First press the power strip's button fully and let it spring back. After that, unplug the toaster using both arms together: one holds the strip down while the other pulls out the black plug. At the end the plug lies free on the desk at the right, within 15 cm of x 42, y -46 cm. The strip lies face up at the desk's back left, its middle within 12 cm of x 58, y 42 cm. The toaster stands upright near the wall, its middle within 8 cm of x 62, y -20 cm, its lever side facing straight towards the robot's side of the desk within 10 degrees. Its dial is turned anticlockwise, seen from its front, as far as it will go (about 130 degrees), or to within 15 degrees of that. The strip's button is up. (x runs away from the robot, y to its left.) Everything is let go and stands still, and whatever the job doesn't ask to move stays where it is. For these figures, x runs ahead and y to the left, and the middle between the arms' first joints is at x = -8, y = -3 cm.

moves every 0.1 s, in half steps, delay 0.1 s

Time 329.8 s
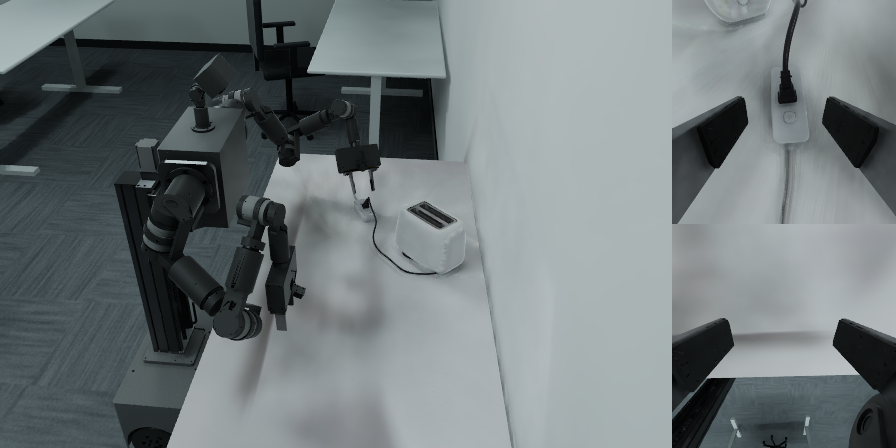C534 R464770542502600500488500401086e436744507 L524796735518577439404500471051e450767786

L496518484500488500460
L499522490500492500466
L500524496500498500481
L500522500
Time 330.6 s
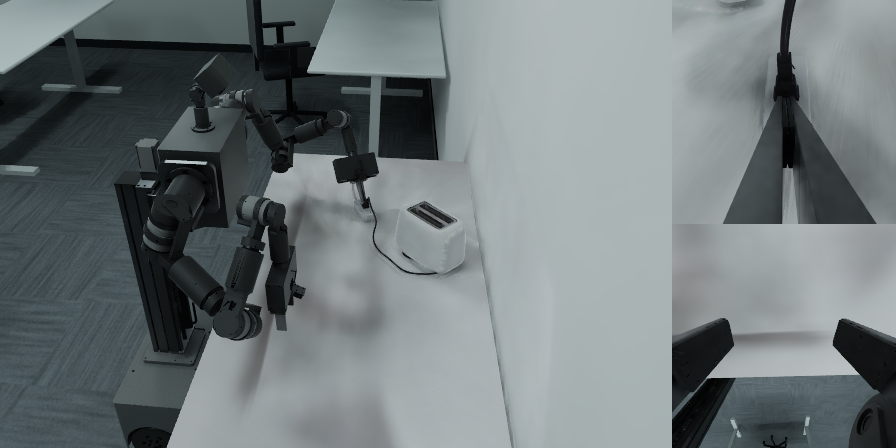C534 R464770542502600500488500401086e436744507 L524804733522577440406500466000e446772784

L500510500
L500508500
L500508500
L500508500
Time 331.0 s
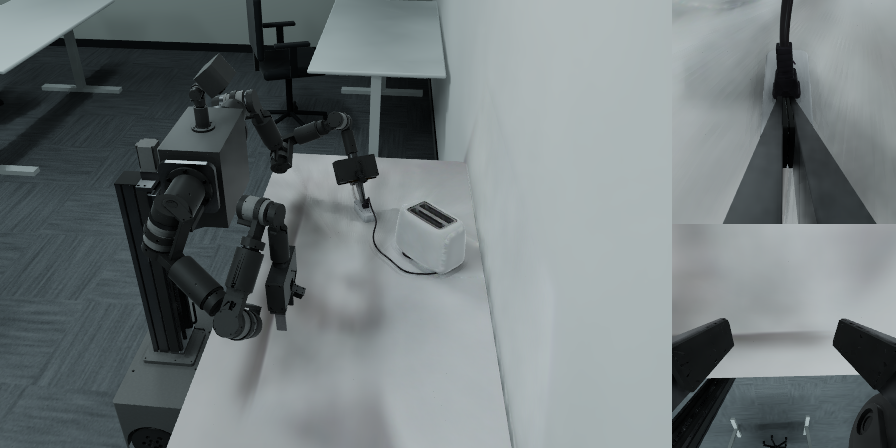C534 R464770542502600500488500401086e436744507 L524805733522577440406501466000e445772783

L500510500
L500508500
L498506500
L498506502
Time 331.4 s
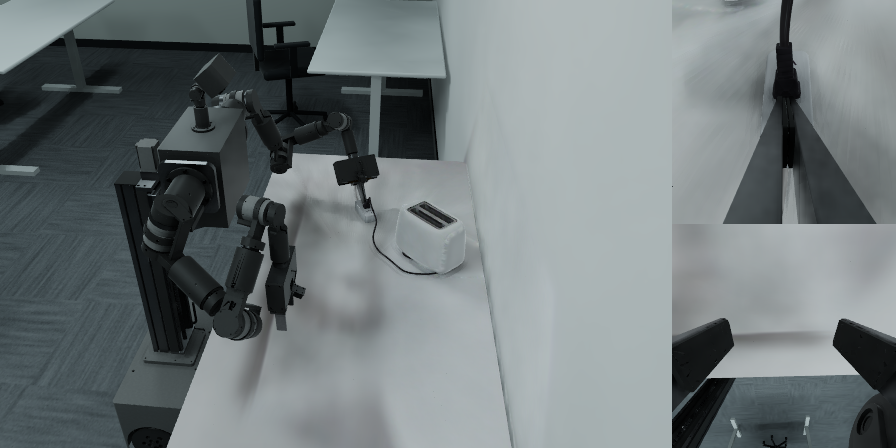C534 R464770542502600500488500401086e436744507 L525805732523576439406501466000e445772783

L498506502
L498498500
L498490500
L498486502
L498484500
L498488502500500500540
L499494506500500500540
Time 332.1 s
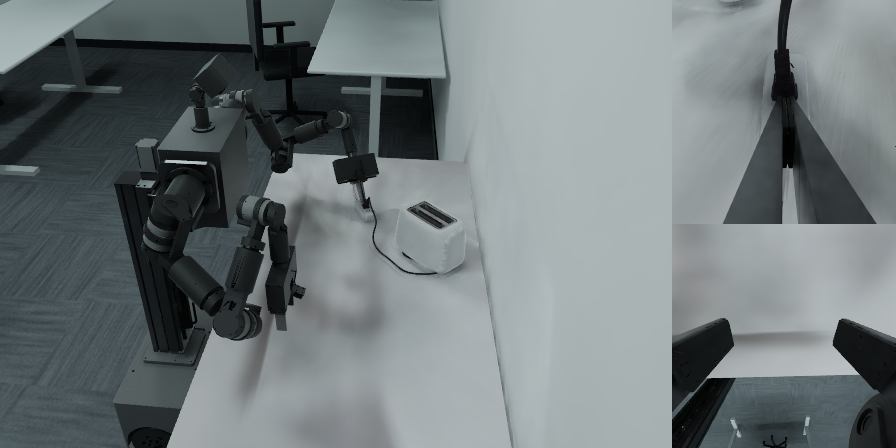C534 R464770542502600500488500401086e436744507 L524804733522577440406500466018e446772783

L499496506500500500540e501502494
L499496506500500500538e501504492
L498496504500500500525
L498498504500500500506
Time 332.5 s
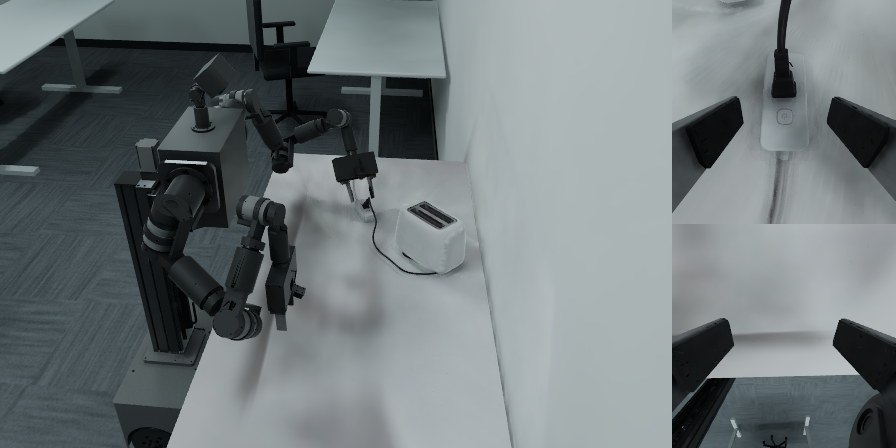C534 R464770542502600500488500401086e436744507 L523803734522577440406500466078e446772783

L498498504
L498498504
L498498504
L498498502
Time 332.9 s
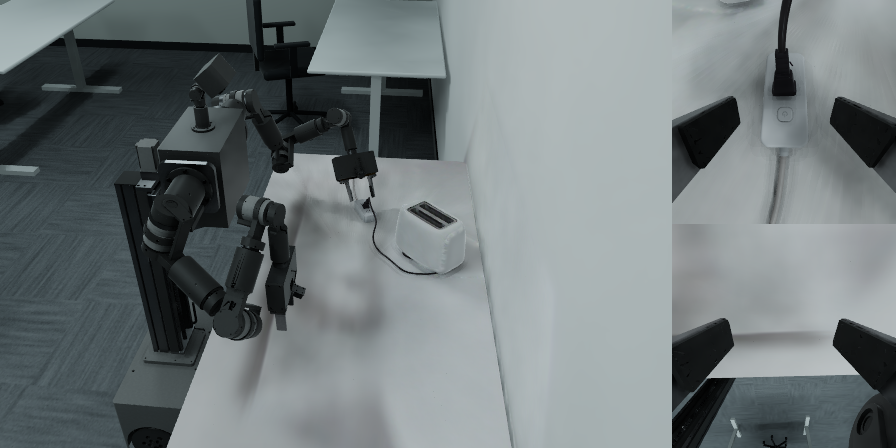C534 R464770542502600500488500401086e436744507 L523802735522577440406500466078e446772783

L498498502
L498498504
L498498504
L498498504
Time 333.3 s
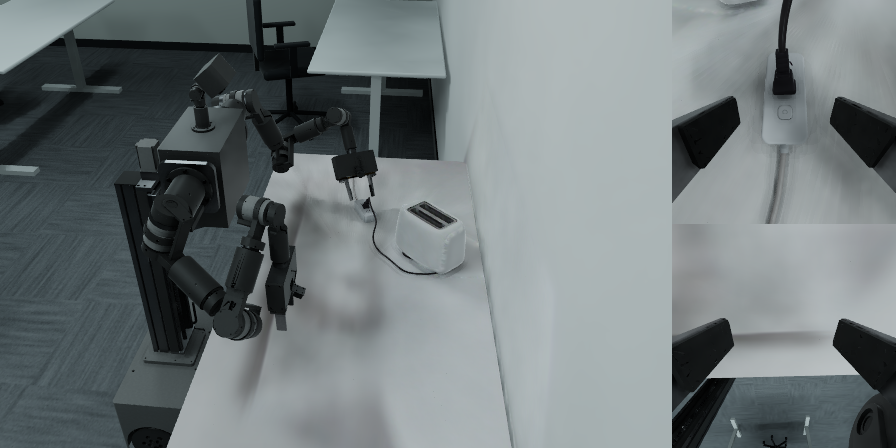C534 R464770542502600500488500401086e436744507 L523802735522577440406500466078e446772784

L498496504
L498496504
hold
hold
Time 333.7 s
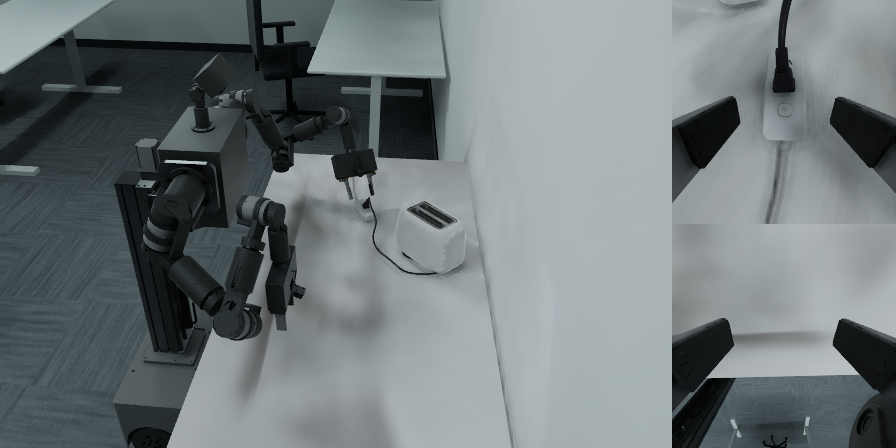C534 R464770542502600500488500401086e436744507 L523801736522577440406500466078e445772784

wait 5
L500510500
L500520500500498500500
L500524500
L500524500
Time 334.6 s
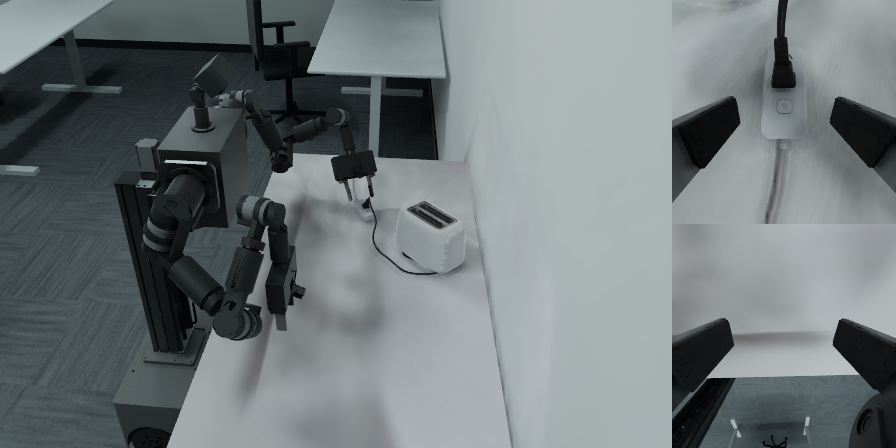C534 R464770542502600500488500401086e436744507 L522804736522577440406500466078e444773784

L500524500
L500524500
L500514500
L500512500
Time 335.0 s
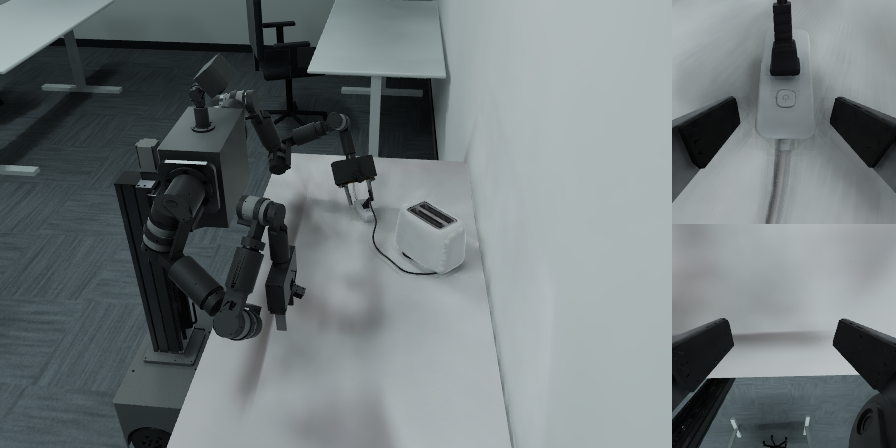C534 R464770542502600500488500401086e436744507 L522809736522577440406500465078e443774783

L500516500
L500514500
L500510500
L500510500
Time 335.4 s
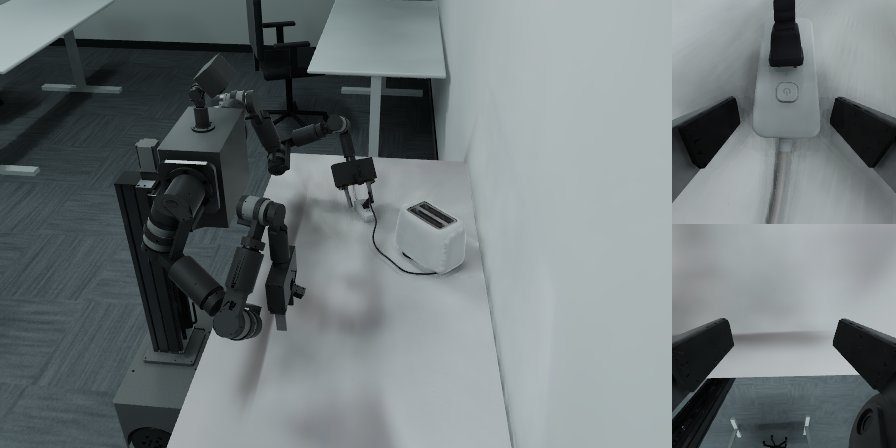C534 R464770542502600500488500401086e436744507 L523811737522577440406500465078e442774783

L500508500500500500491
L500502500500500500491
L500500500500500500481
L500500500500500500481
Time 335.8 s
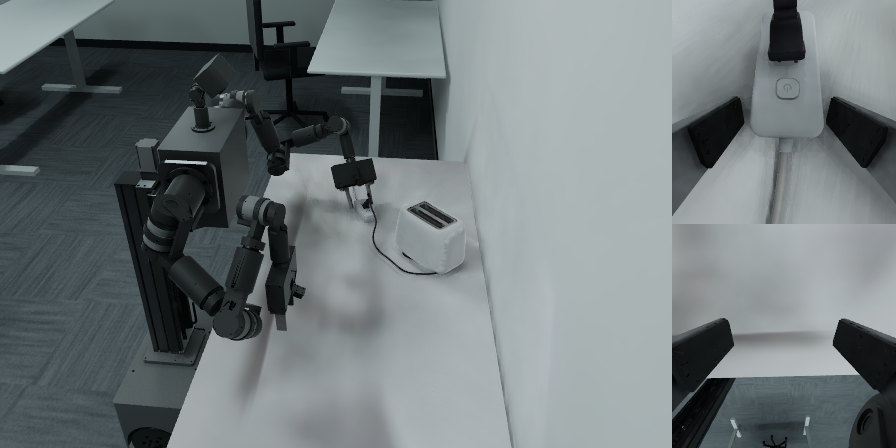C534 R464770542502600500488500401086e436744507 L523812737522577440406500465061e442775782

L500500500500500500481
L500500500500500500481
L500500500500500500481
L500500500500500500491
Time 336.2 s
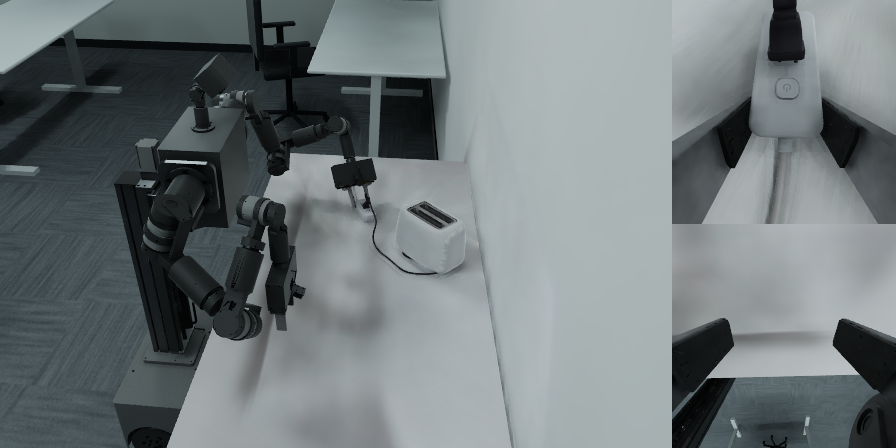C534 R464770542502600500488500401086e436744507 L523812737522577440406500465049e442775782

L500500500500500500491
L500500500500500500491
hold
L500488500
L500476500
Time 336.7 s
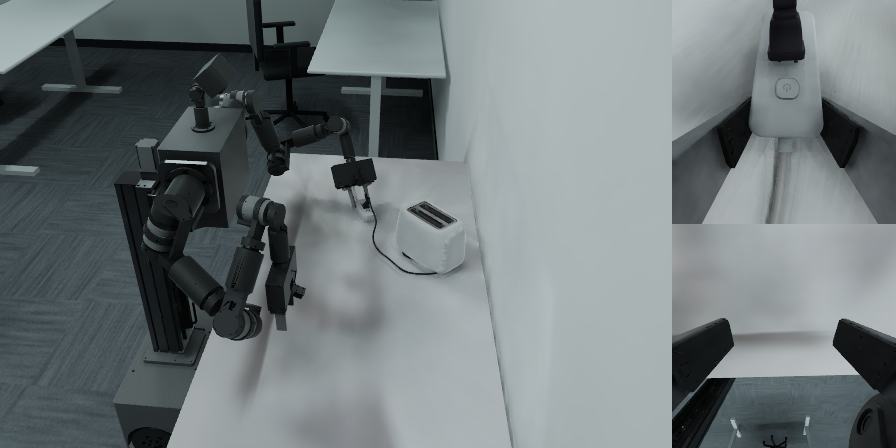C534 R464770542502600500488500401086e436744507 L522812736522577440406500465049e442774783

L500480500
L500478500
L500474500
L502478500
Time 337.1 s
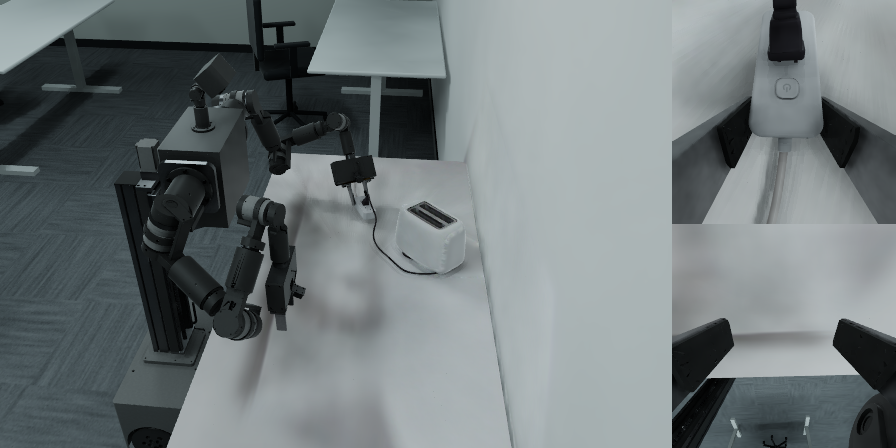C534 R464770542502600500488500401086e436744507 L522807736522577440406500466049e443774783

L502490500
hold
hold
hold
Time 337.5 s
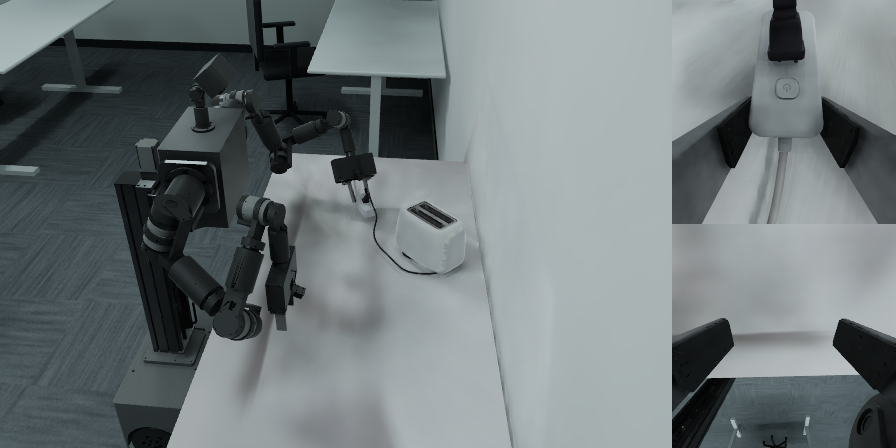C534 R464770542502600500488500401086e436744507 L522806736522577440406500466049e444773783

L498502482498506500490e508500495
L495510436494520503490e528498481
L489514383492540505490e556490462
L479510343492558503490e578482443
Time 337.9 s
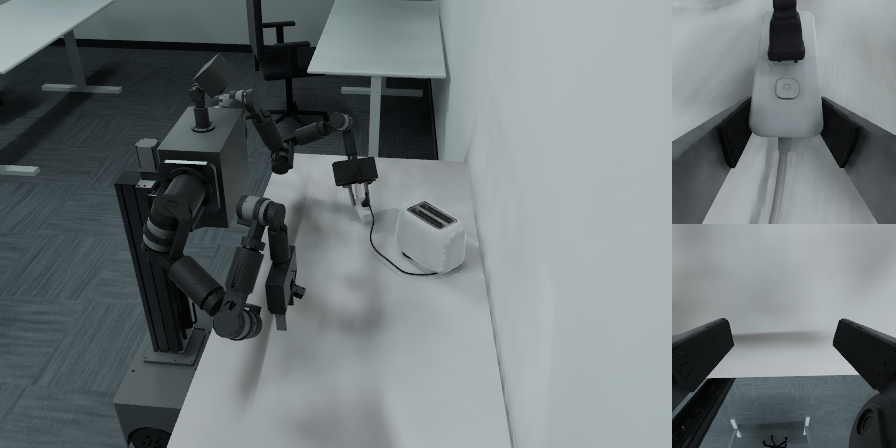C534 R464770542502600500488500401086e436744507 L521808724511576435402497480049e451771779

L465502329492568501490e587470432
L451496334496572498490e588458426
L448496359501568494490e582450426
L452494391505560493490e569448432
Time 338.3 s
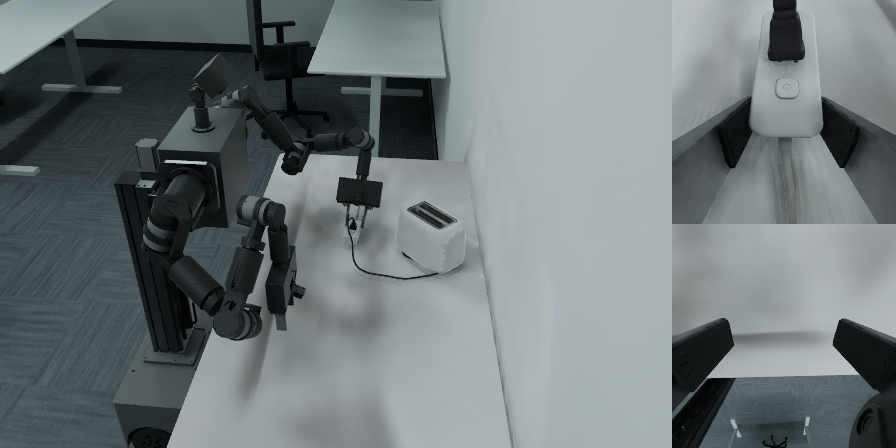C534 R464770542502600500488500401086e436744507 L511809690477574437405498531049e467764766

L464494428505546493490e552452444
L480494462504528496490e530468466
L492500487502510498490e513486487
hold
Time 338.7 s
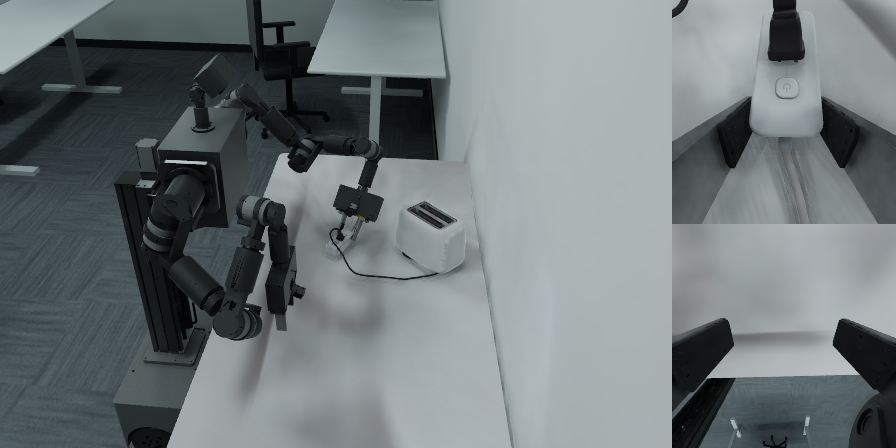C534 R464770542502600500488500401086e436744507 L506808681466577445414499552049e475758757

hold
hold
hold
hold
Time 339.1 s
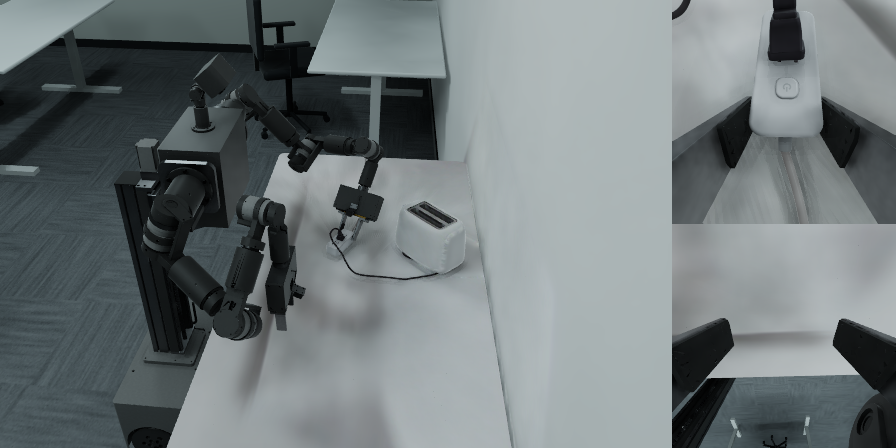C534 R464770542502600500488500401086e436744507 L507808681467577445414499552049e475757757

hold
hold
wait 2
R505502508e502500502
R515506525504496498500e509502509
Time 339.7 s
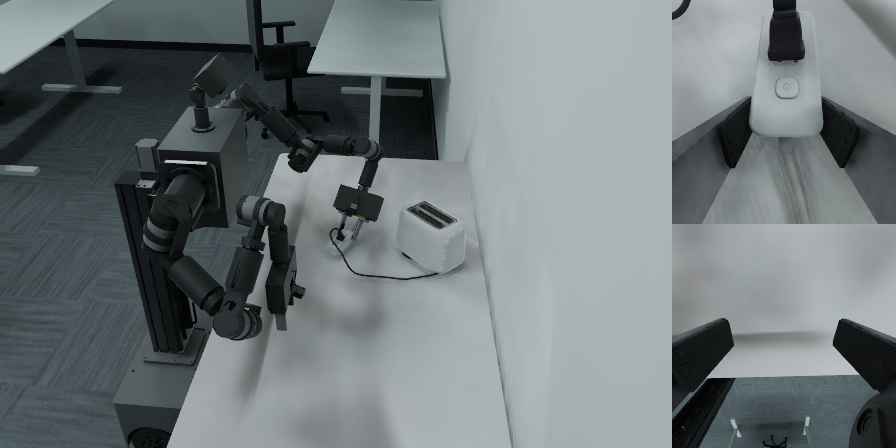C534 R464770542502600500488500401086e437744508 L507808681467577445414500552049e475757757

R532510549509490495500e514504517
R547516575513486494500e523504526
R557520598515482492500e530504535
R565522617517478488500e533506543
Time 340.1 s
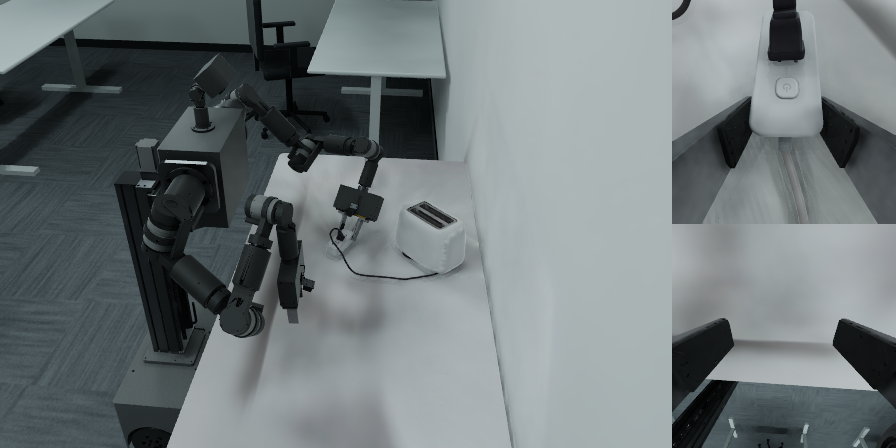C534 R474774557506599509498509400086e441744513 L506808681467577445414500552049e475757757

R573522633518474484500e536506548
R577522646518472480500e536506556
R576520659518470478500e537504562
R571518667517466474500e536504566
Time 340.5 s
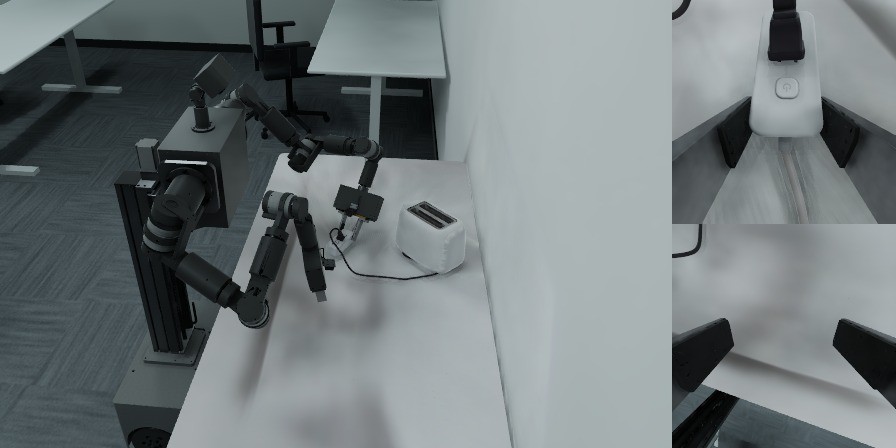C534 R490778588516596525520521404086e448746524 L506808681467577445414500552049e475757757

R563514672515464470500e532504571
R556508673514462466500e530502573
R545502672512460464500e524502574
R531498670510460465500e520500574
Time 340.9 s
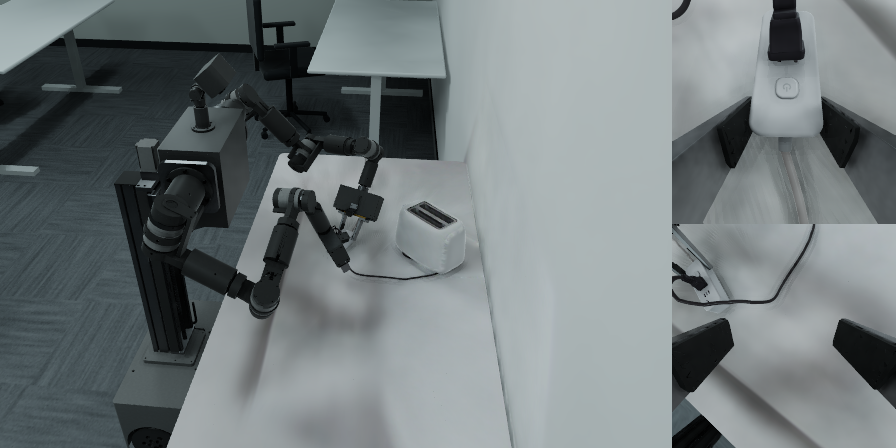C534 R502780624530586541551521417086e454746539 L506808681467577445414500552049e475757757

R518492663510460463500e516498571
R507488650510462465500e511498563
R495486635508466467500e508498557
R487486616507470471500e506498552
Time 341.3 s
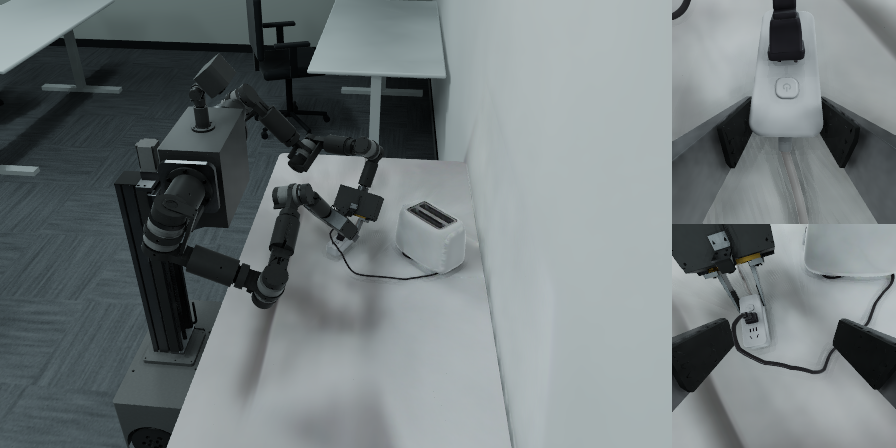C534 R504778656537574556576510436086e457746552 L506808681467577445414500552049e475757757

R484486594505474475500e503498542
R485490568504480481500e501498530
R490494539503488490500e500500518
R498498514e501500508
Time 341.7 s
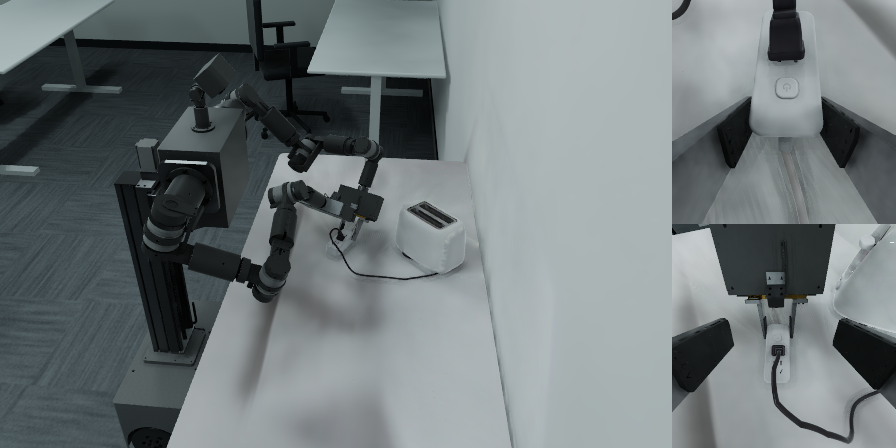C534 R502776671538567564586500448086e458746559 L506808681467577445414500552049e475757757

hold
hold
hold
hold
R498510502500500500466 L500506500
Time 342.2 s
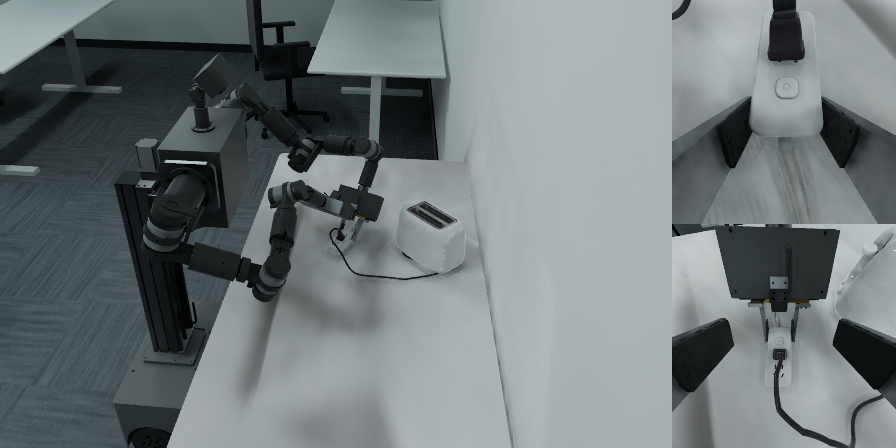C534 R502776671538567564586500449086e458746559 L506808681467577445414500552049e475758757

R498522502500502500466 L500514500
R500528504500502500487 L500518500
R500526504 L500518500
R498526504e487524508 L500514500
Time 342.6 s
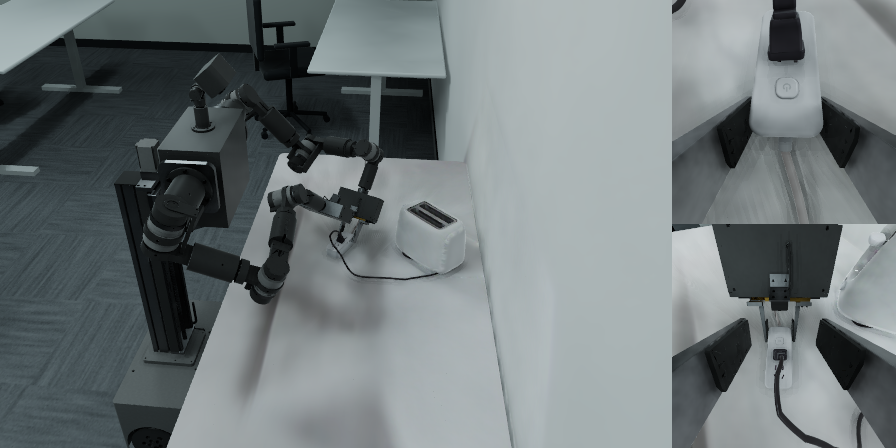C534 R502781672539567564585500448055e456749560 L506811681467577445414500552049e475758757

R498526504e487524510 L500510500
R498514504 L500506500
R500512502 L500506502
R500518502 L500508502
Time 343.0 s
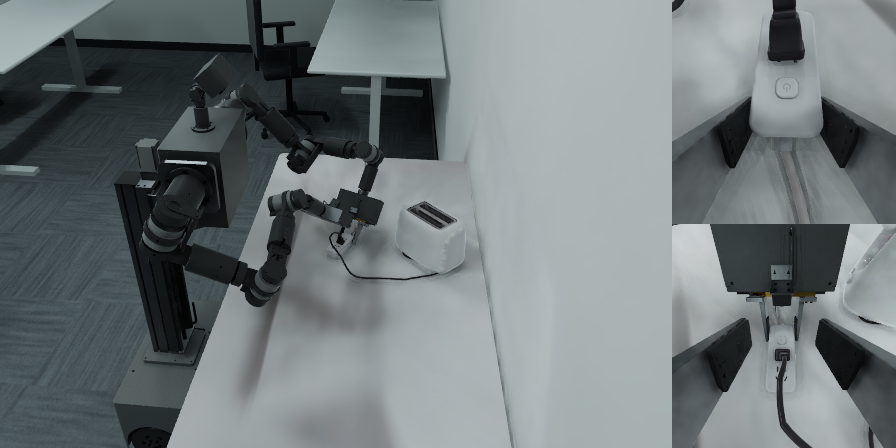C534 R501784673539567564585500448054e455752561 L507812680467576444415500552049e474758757

R500518502 L500508500
R500516502 L500508502
R500514502500502500500 L500506502
R500500500500500500500 L500500500500500500490
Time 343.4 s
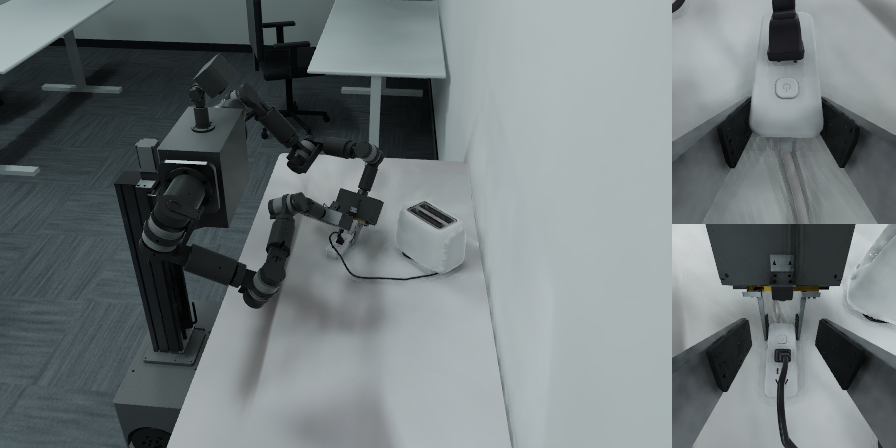C534 R501788673539567563585500448054e454753561 L506812680466576444415500552049e474758757

R500500500 L500500500
L500500496
L500500500
hold
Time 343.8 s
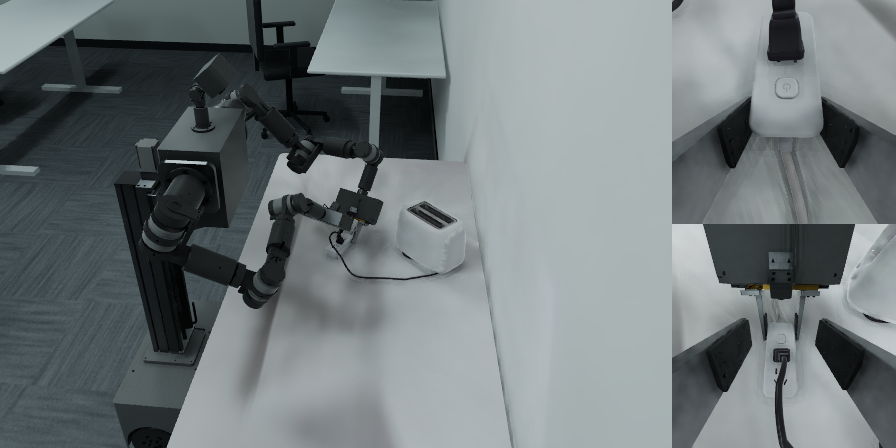C534 R501788673539567564585500448054e454753561 L506812681466576445414500552049e474759757

R500506502 L500504500
R500512502500502500500 L500506500
R500512502 L500506500
R500510500 L500506500
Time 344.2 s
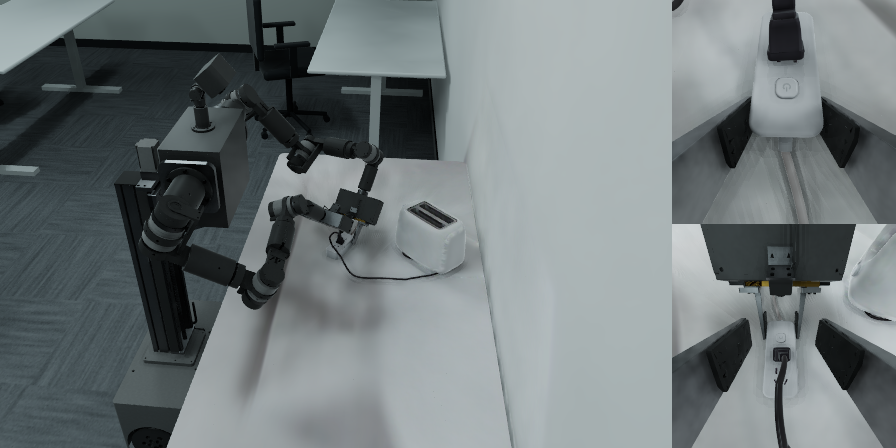C534 R502790673539567563585500447054e453754561 L506812680466576444414500552049e474759757

R498508500 L500506500500502500490
R498508502 L500508502
R500508502 L500508502
R500508500498502500500 L500508502
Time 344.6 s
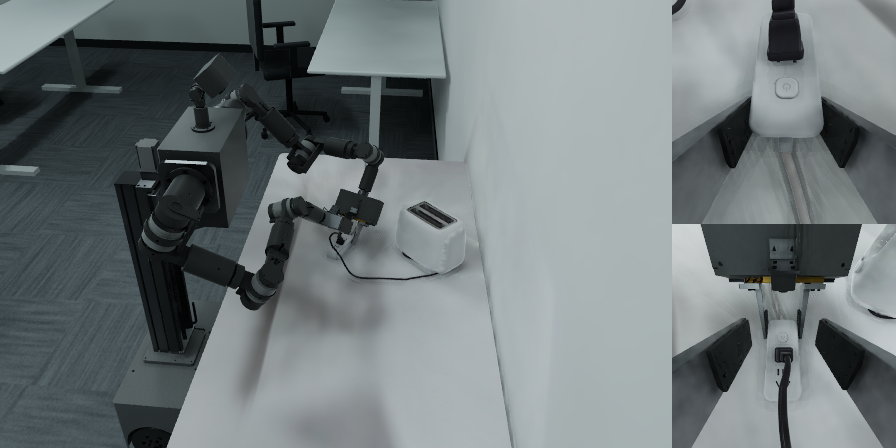C534 R501791674539567563585500447054e452755562 L506812680466575444415501553049e475758756

R500506500 L502508502
R500506502 L502506502
R500506502 L500508502
R500504500e504494496 L500508502
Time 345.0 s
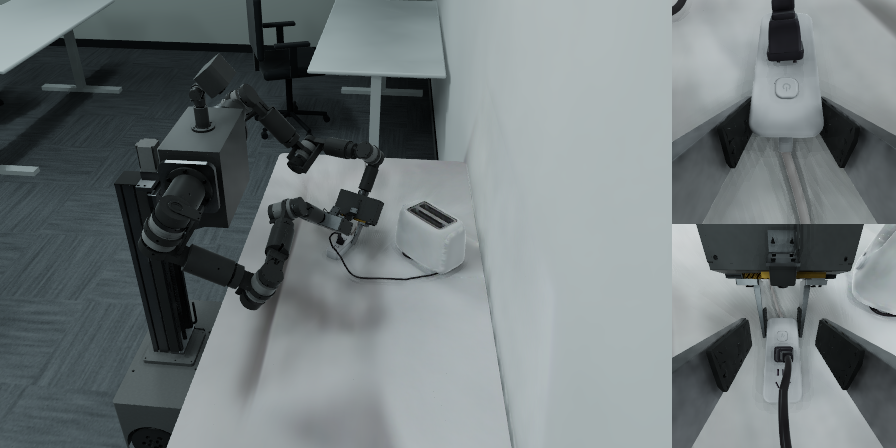C534 R501793674540567562585499447054e452755562 L506812680466575444415501553049e475758756

R500504500e506494495 L500506502
R502504500 L500506502
R500504500 L500508502
R500504502 L502506502
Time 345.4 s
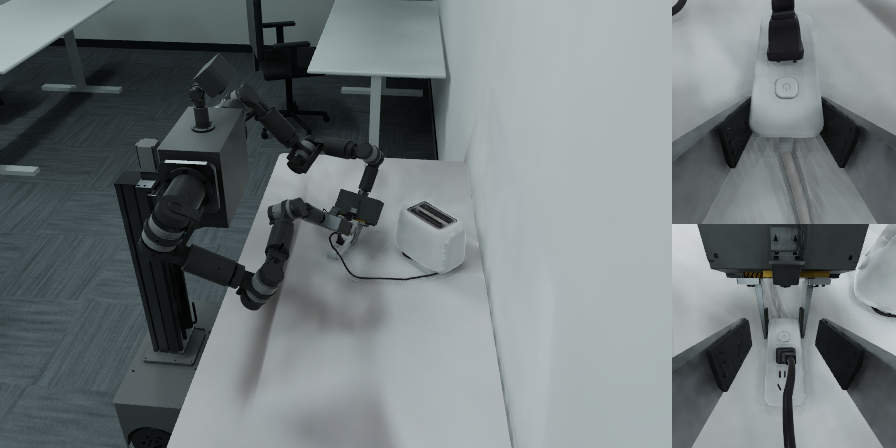C534 R501793674540567562585499447054e453755562 L506812680466575444415501553049e475758756

R500506502 L502506502
R500506500 L500508502
R500504500 L500508504
R500504502 L500506504
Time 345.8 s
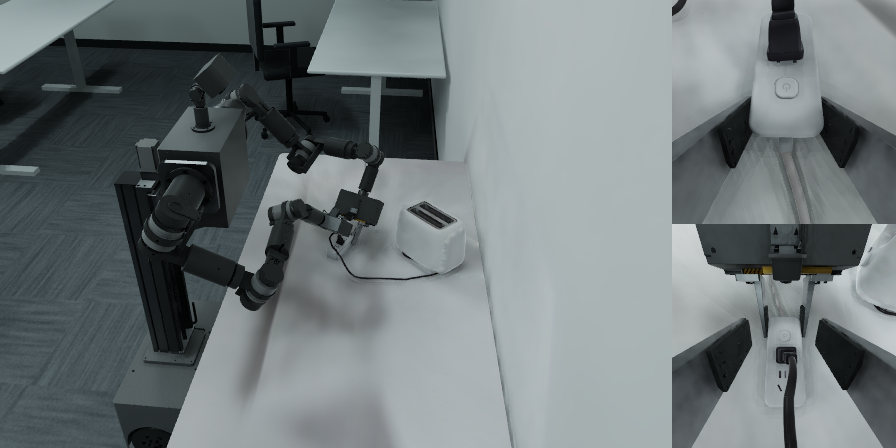C534 R501794675540567562585499447054e452755562 L506812680466575444415501553049e475758756

L500506502
L500506502
L500506502
L500506502
L502506502
L502506504
L500508504
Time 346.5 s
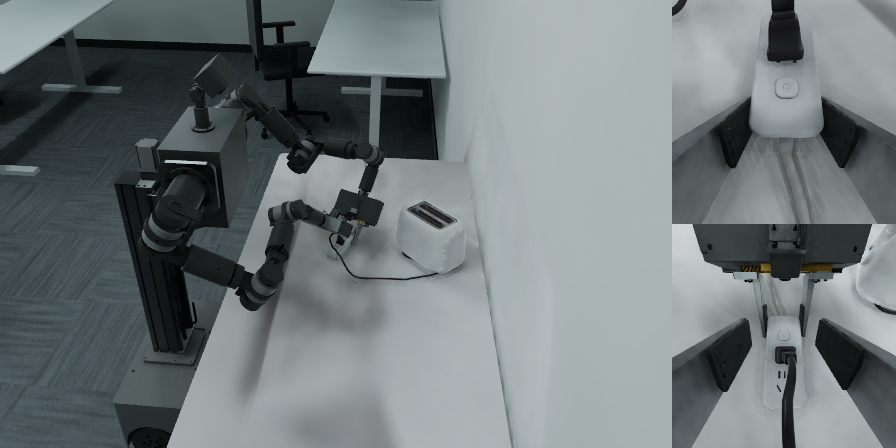C534 R501795674540567562585499447054e452756562 L506812680466575444415501553049e475758756

L500506502
L500506502
L500506502
L502506502
L500506502
L500506504
L500506504
R500510498 L500506502
R500522496 L500506502
R498526496 L500506502
R497526494 L500506502
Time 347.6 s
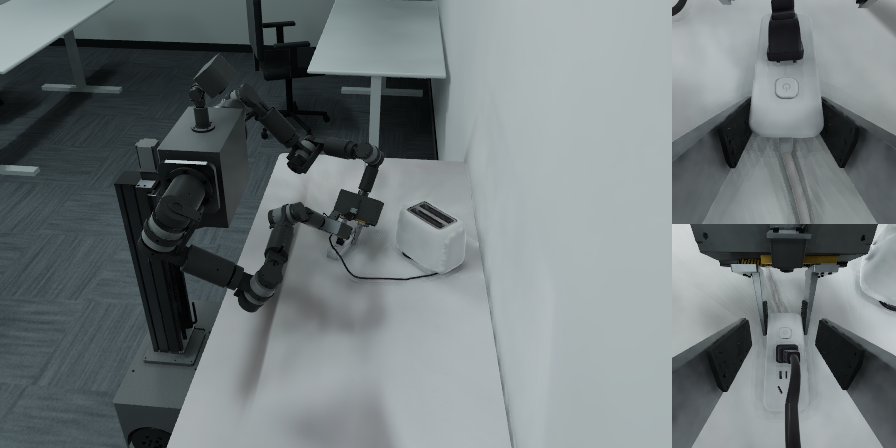C534 R501798674540567563585500447054e451757562 L506812680466575443415501553049e475758756

R500526496 L500506502
R500524496500498500500e501498490 L500506504
R500518498e505494491 L502506504
R502514498 L500506502
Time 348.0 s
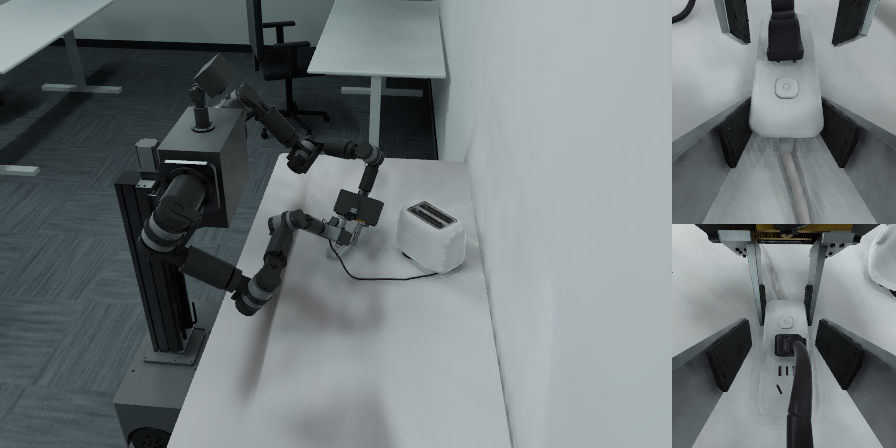C534 R501803674539567563585499447054e450758561 L506812680466575443415501553049e474758756

R500508500500500500460 L500506502
R500502500500500500460 L500506502
R500500500500500500469 L500506504
R500500500500500500477 L500506504
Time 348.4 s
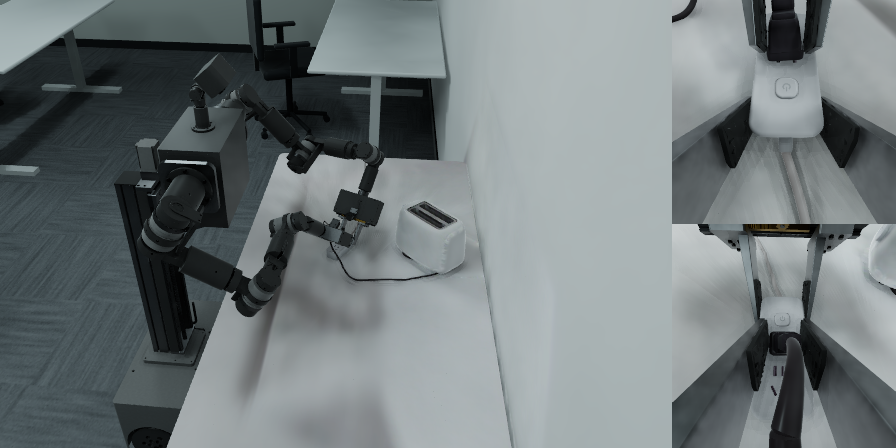C534 R502804673540567563585499447025e451758560 L506812679466575443415501553049e475758756

R500500500500500500477 L500506502
R500500500500500500477 L500506502
L500506502
L500506502
L500506504
L502506504
R500494500 L500506502
R500486500 L500506502
R500482500 L500506502
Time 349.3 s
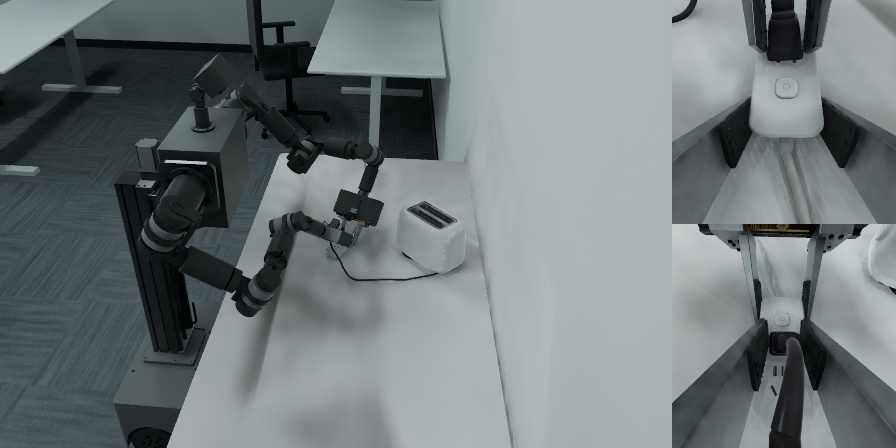C534 R501803673540567562585499447025e451758560 L506812679466575443415501553049e474758756

R500500500 L500500500500500500490
R500500500 L500500500
R500496500 L502514500
L502504500
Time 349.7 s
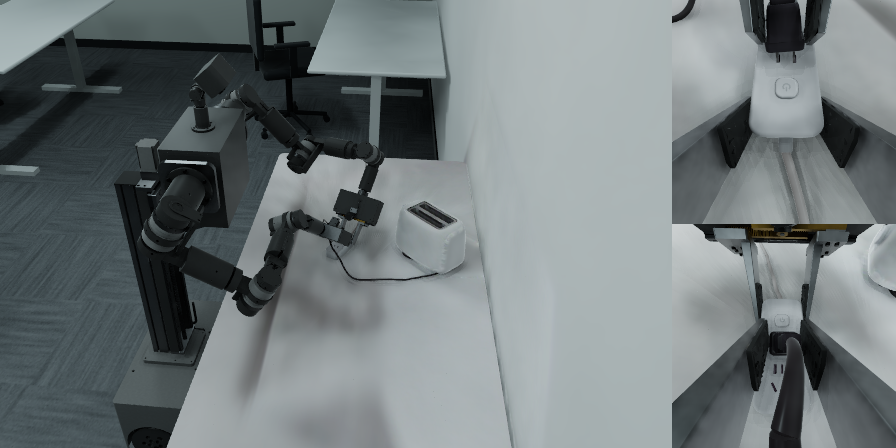C534 R501802673540567563585499447024e451757560 L506812680465574443415501553049e474758757

L502510498
L502504500
hold
hold
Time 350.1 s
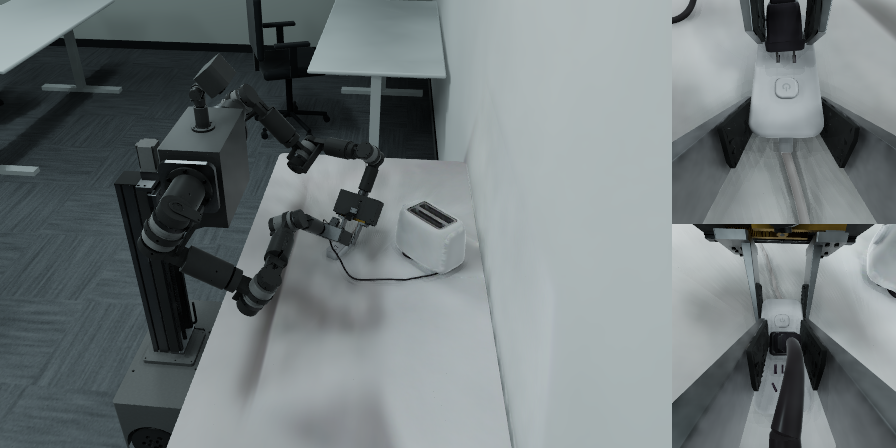C534 R501802673540567563585499447024e451757560 L506812680465574443415501553049e474758756

hold
R500492500
R500484500
R500480500
R500480500
R500478500
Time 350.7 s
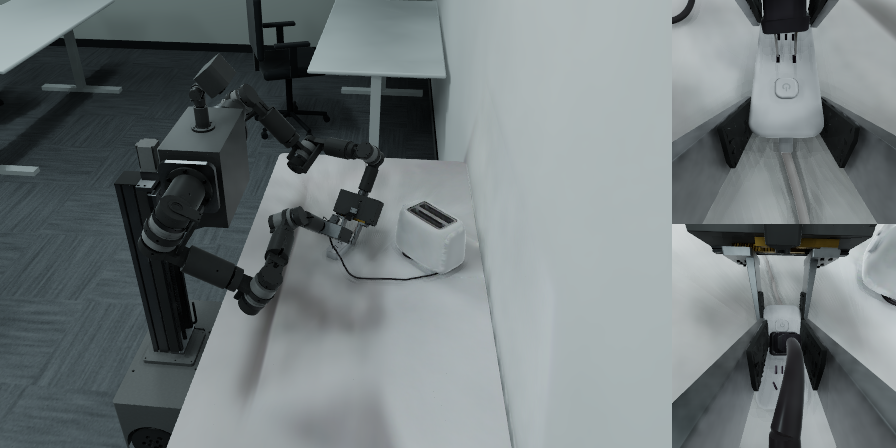C534 R501799673540567563585499447024e452756560 L506812680465574443415501553049e474758756

R500478500
R500484500
R500482496 L500492502504500500490
R497476494 L500482502
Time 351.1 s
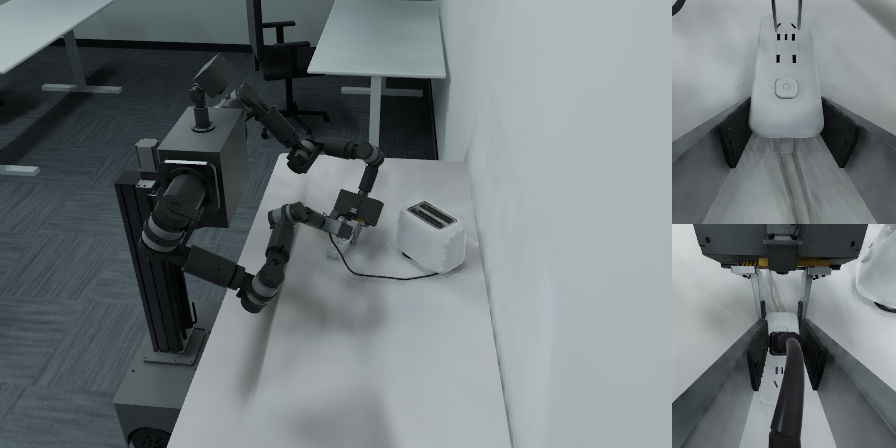C534 R501794673539567563585499448024e453754560 L506812680465575444415500553049e475758756

R498484496 L500488500
R497484494 L500486500502498498490
R497478492 L500478500
R495474492 L500476502502500500490
